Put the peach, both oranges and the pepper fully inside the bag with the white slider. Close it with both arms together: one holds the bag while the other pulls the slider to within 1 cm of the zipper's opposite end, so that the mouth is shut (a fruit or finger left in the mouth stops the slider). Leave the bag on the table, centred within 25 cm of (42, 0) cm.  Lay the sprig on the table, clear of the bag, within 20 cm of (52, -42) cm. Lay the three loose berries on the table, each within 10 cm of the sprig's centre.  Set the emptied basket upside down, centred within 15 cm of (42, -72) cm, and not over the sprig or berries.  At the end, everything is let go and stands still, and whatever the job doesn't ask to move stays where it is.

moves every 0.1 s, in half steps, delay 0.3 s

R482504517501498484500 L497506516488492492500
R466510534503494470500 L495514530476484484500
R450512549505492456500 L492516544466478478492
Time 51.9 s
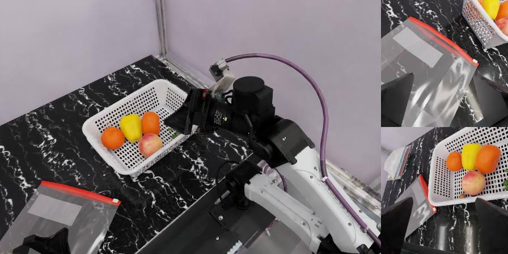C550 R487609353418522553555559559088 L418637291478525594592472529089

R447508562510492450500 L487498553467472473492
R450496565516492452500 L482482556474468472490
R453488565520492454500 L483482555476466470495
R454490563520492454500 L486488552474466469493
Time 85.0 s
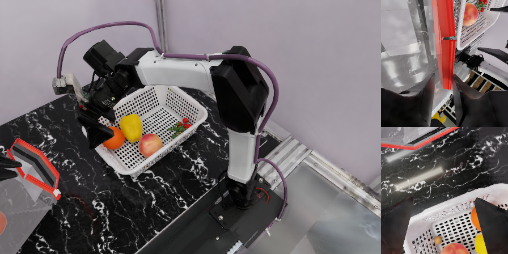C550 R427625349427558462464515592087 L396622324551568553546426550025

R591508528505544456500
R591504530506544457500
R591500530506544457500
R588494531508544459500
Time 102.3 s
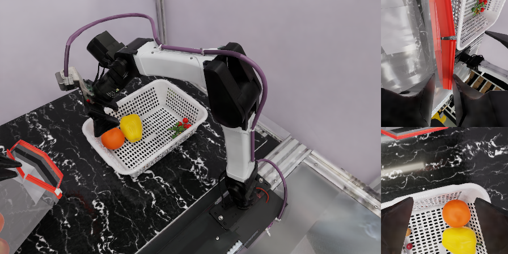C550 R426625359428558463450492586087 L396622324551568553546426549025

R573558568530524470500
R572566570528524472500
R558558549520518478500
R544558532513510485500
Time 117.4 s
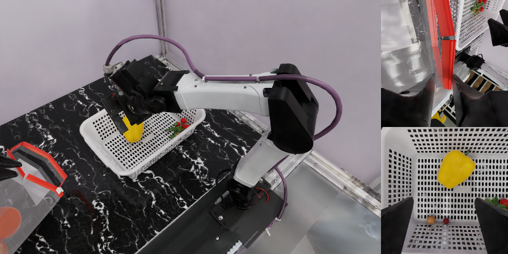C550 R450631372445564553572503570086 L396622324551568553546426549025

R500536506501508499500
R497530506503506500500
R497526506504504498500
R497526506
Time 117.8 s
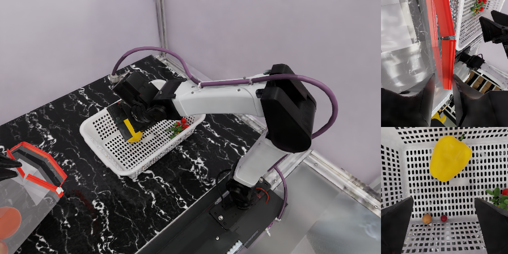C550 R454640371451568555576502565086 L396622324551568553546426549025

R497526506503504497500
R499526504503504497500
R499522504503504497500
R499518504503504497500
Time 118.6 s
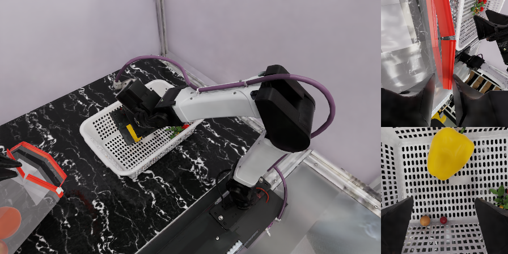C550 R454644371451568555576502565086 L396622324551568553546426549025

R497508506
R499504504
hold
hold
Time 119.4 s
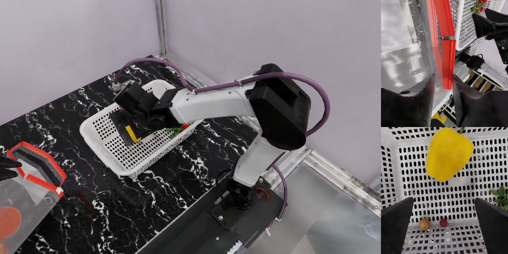C550 R453646372453568557577500563086 L396622324551568553546426549025

R506506511505528494500
R501508511505536494500
R493502510504538496500
R481494510502536504500
R472492510500534508500
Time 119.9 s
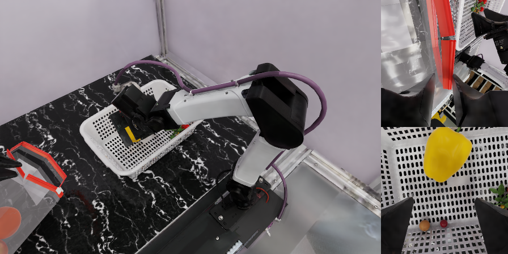C550 R453648372459568561582498557086 L396622324551568553546426549025

R465508525498526511500
R460522539498518511500
R467534551499510507500
R469534558500506508500
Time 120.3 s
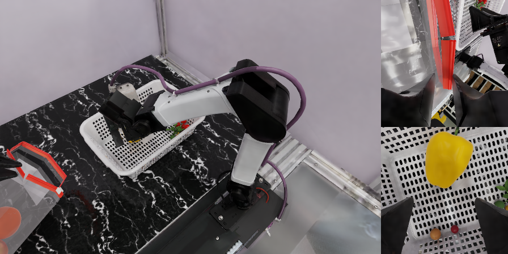C550 R449649373466567566589500546086 L396622324551568553546426549025

R474514550500504508500
R474510541502498507500
R473508533500496506500
R475508531500494503500
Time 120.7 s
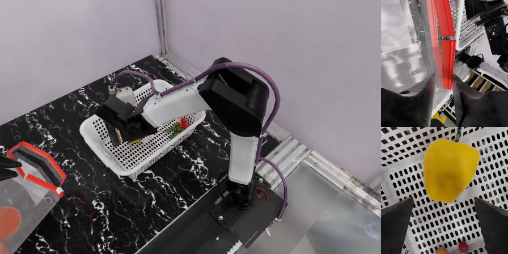C550 R446657379470567568592501540086 L396622324551568553546426549025

R480510531
R482506526
R481502524
R483502522499496501500
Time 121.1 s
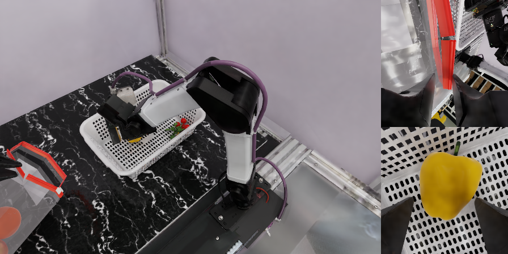C550 R444660383470567568592501539086 L396622324551568553546426549025

R484502521
R485500519
R491498513499496499500
R496496510
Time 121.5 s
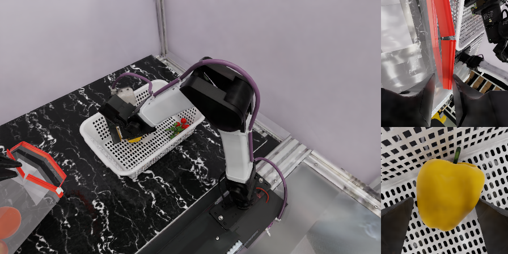C550 R443663385470567568592501539086 L396622324551568553546426549025

R495492509
R495492509
R495492509
R495492509
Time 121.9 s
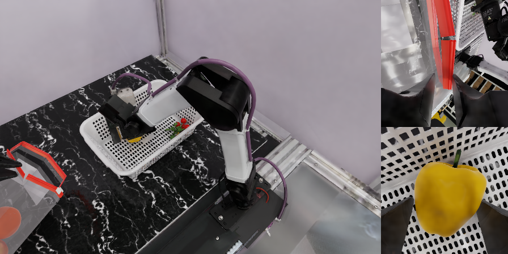C550 R443664386471567568592500539086 L396622324551568553546426549025

R495492509499496499466
R496492507499498499466
R495494503499498499475
R500502497497498497483
R505508497498498496484
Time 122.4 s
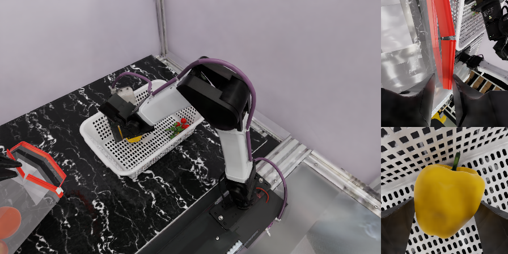C550 R443663387470567568592501540070 L396622324551568553546426549025

R508508497498500496484
R507506498
R507504498
R504504498
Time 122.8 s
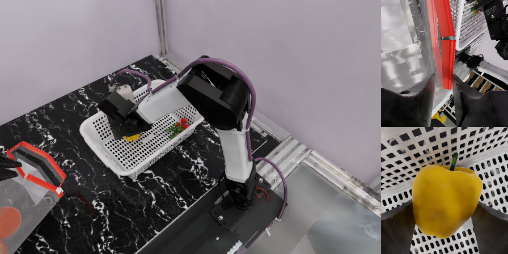C550 R442663387469567567591501541069 L396622324551568553546426549025

hold
hold
hold
R503454500500490503490
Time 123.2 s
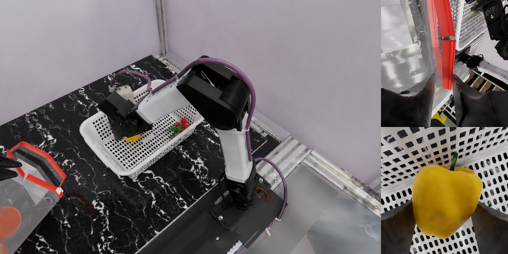C550 R442663387470568567591500541069 L396622324551568553546426549025

R500408500500478506490
R499362499502466510490
R489318501505460518490
R483350498505466518490
R482376487504462514490
R486406477502458507490
R483418466500450506490
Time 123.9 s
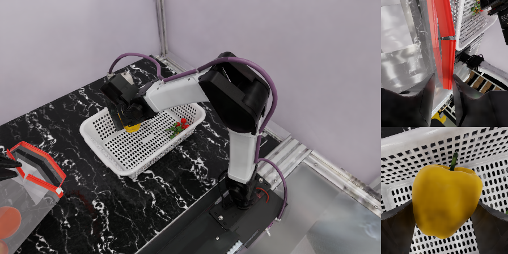C550 R443643388457565563585505552069 L396622324551568553546426549025

R474404460504446514490
R465402455505442521490
R460410448506440524490
R456426444506438524490
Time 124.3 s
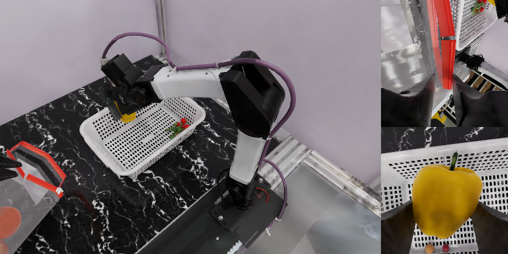C550 R441635385447565554574506567069 L396622324551568553546426549025

R451434440506438524490
R448436438507436525490
R444434436509436529490
R441430437510434533490
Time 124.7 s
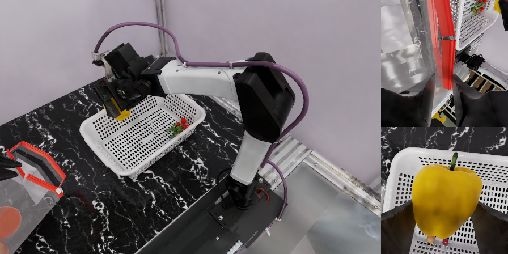C550 R438629380433563540558510581069 L396622324551568553546426549025

R440428435510434536490
R440428432510434536490
R438432431509432535490
R438436431509432535490
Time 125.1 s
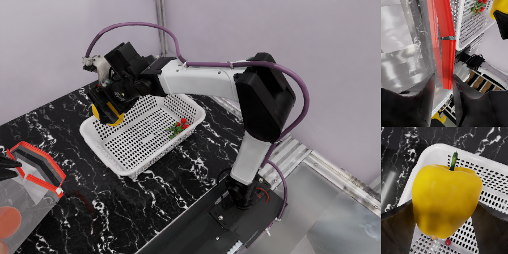C550 R433627371421558518531514594069 L396622324551568553546426549025

R437440433507432534490
R441444428507432534490
R444444425507432534490
R445442421507430534490
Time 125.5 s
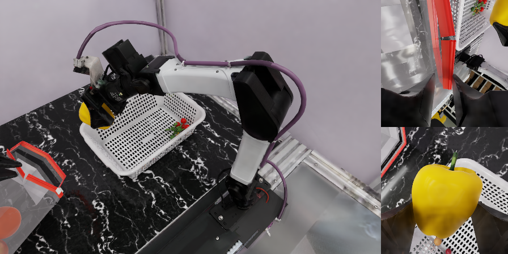C550 R428623364414551499508515598069 L396622324551568553546426549025

R446442419507428534490
R449444419507428534490
R456448417505430531490
R461458414503432527490
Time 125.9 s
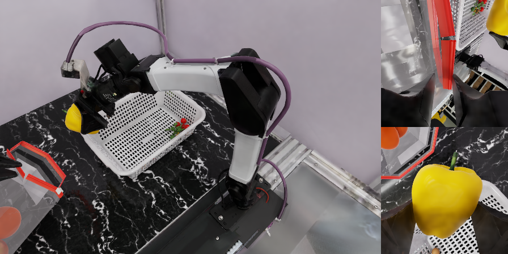C550 R420620356414543474477514596069 L396622324551568553546426549025

R467464414501434525490
R469478415500442521490
R471488418500450518490
R472504421498462514490
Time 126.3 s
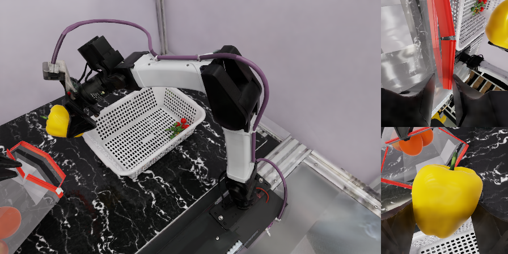C550 R413616349418536455454508589069 L396622324551568553546426549025

R469512424498472511490
R467520432498480511490
R463526440499484513490
R463540445498490511490
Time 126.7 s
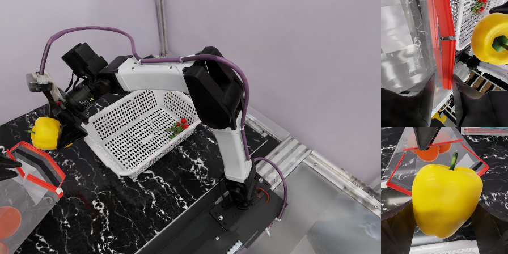C550 R408619340427533440439505579069 L396622324551568553546426549025

R463554451496492507490
R462556452497496506490
R459546455499496507490
R464532459499498507490
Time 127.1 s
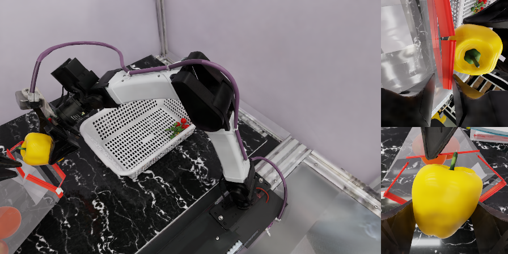C550 R403626332430531436433504574069 L396622324551568553546426549025

R474512469500498508490
R480508471499498507490
R482506473499498507490
R483512471497496506490
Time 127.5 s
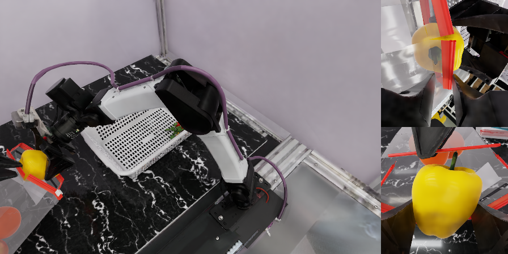C550 R398634327430531436433504574069 L396622324551568553546426549025

R484516470497496506490
R485516465499494504490 L504498501
R488516462497494503490 L506496500
R488512468 L506496500
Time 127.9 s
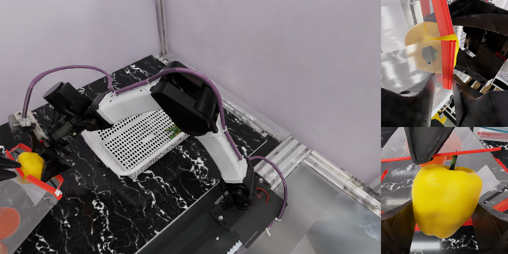C550 R396635327429530436434503575069 L396622323550569553547427550025

R489508477 L506496500
R492504482 L504496501
R495500482 L504498501
R496496483499496504490 L504498501
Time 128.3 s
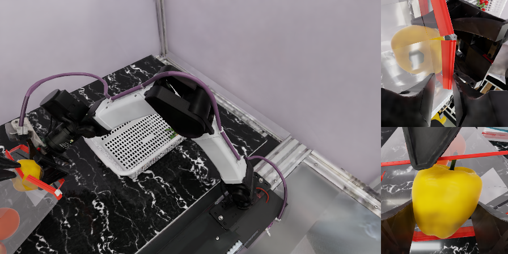C550 R394638323430530435433503574069 L396622323550568553546427550025

R498494482499496504490 L504498501
R498494482499496504490
R498494482499496504490
R498496485
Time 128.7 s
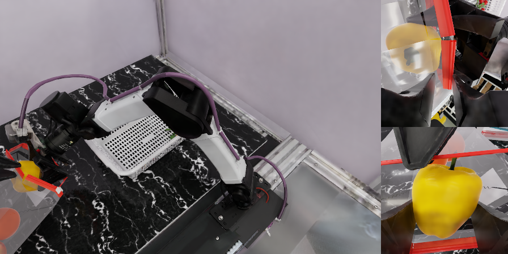C550 R394639323430530436434503575069 L396622324550568553546427550025

R501498490
hold
hold
hold
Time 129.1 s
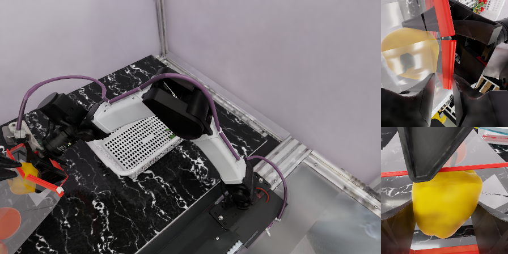C550 R393638321430529435433502574069 L396622324551568553546426549025

hold
hold
R503498500500498500519
R503498500500498500519
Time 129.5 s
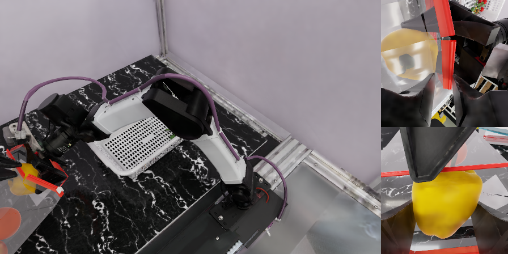C550 R393638321430529435433502574069 L396622324551568553546426549025

R501498499500498500517
hold
hold
hold
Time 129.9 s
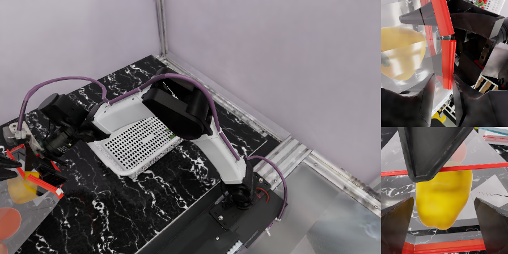C550 R393638321430529435433502574086 L397622323551568553546426550025

hold
R518480516
R533460532
R546442544
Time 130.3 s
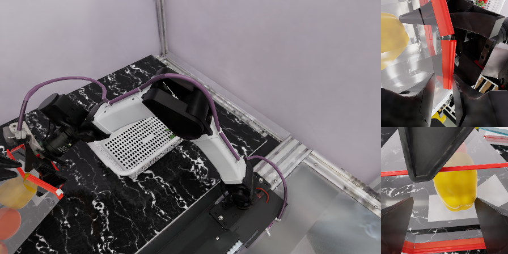C550 R393638321430529435432502574087 L397622323551568553546426550025

R555420555
R561406558
R561408552
R565422550
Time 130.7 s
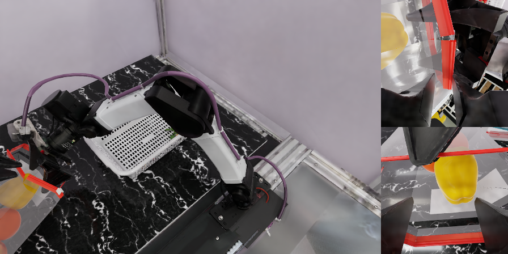C550 R397636326431529434432505573087 L397622323551568553546426550025

R568432553
R567436554
R575446548510500498500
R586458539517498496500
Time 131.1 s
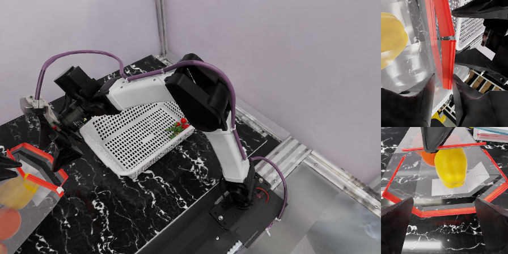C550 R405627333430529434432504574087 L396622324551568553546426550025

R588470528518498495500
R595482520524498492491 L490484491505496497490
R599496519526498489491 L480470480508494494490
R603510517529500486493 L473456473512492489490
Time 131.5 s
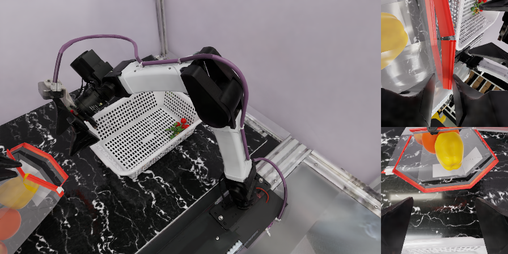C550 R416623342431534436433503574087 L396622324551568553546426550025

R607524521531502480493 L470444465516490488490
R613536524533504476494 L468436458518490486490
R612538525533504476495 L475434456519492485490
R615540525534504474494 L481436456520492483490
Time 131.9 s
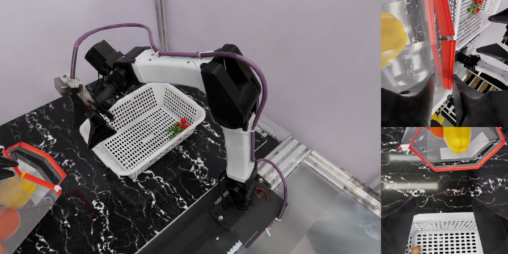C550 R428621345432542439432497573077 L393619323551564557542423549025

R615538525534504474494 L483438456523492480490
R613536524534502474495 L485440457526492480490
R615536525534502474493 L483442456527492479490
R616536526533502473494 L482444457530492479490
